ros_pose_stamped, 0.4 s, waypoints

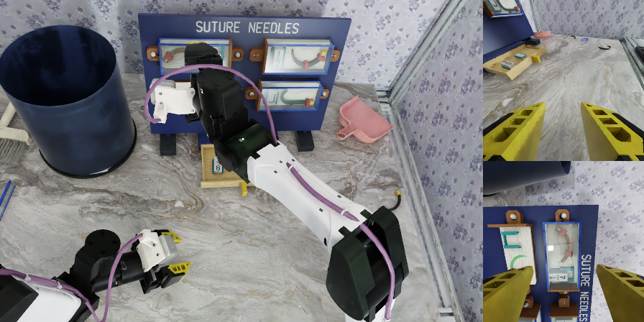R 534 14 280, 92 30 -24, 25 1 97, 85. L 241 35 55, 35 -87 -35, -93 -38 0, 46. Camera -1 2 841, 51 -11 -85, -4 -99 11
right_pose: {position: {x: 0.5343, y: 0.0141, z: 0.2802}, orientation: {x: 0.484, y: 0.622, z: 0.509, w: 0.346}}
right_gripper: {position: 0.0853}
left_pose: {position: {x: 0.2412, y: 0.0348, z: 0.0548}, orientation: {x: 0.683, y: -0.459, z: 0.471, w: 0.318}}
left_gripper: {position: 0.0464}

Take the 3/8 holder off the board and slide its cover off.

right_pose: {position: {x: 0.5675, y: 0.0197, z: 0.2715}, orientation: {x: 0.482, y: 0.624, z: 0.509, w: 0.345}}
right_gripper: {position: 0.0855}
left_pose: {position: {x: 0.2412, y: 0.0348, z: 0.0549}, orientation: {x: 0.683, y: -0.459, z: 0.472, w: 0.318}}
left_gripper: {position: 0.0465}
